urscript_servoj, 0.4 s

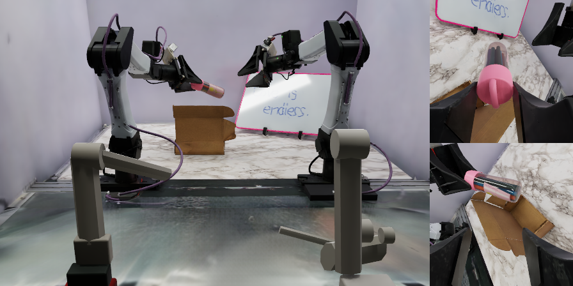R joints 15 82 63 1 -49 27, 339 -71 277, 40 89 -21, 63 -43 -65, 65. L joints -12 74 47 17 42 -32, 343 113 257, 60 -79 -14, -57 -54 62, 43. Camera -1078 50 461, 96 -1 -29, -1 -100 0
servoj([0.2614, 1.4325, 1.0954, 0.0114, -0.8579, 0.4629]) # right
rq_move(63) # right
servoj([-0.2059, 1.2937, 0.8210, 0.3006, 0.7246, -0.5628]) # left
rq_move(129) # left

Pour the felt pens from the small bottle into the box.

servoj([0.1885, 1.2437, 0.9492, 0.2418, -1.0671, 0.3588]) # right
rq_move(62) # right
servoj([-0.3292, 1.2546, 0.7405, 0.6091, 0.8163, -0.8052]) # left
rq_move(255) # left
